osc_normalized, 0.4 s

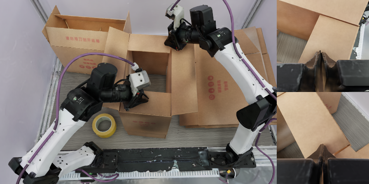R 418 -23 336, 53 69 -49, 79 -61 -1, 0. L 162 69 334, 23 -87 -44, -96 -26 2, 0. Camera -148 64 963, 47 4 -88, 0 -100 -5

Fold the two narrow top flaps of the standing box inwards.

[-0.008, -0.008, 0.110, 0.012, -0.005, 0.004, 1.00, 0.006, 0.021, 0.116, -0.015, -0.011, 0.008, 1.00]
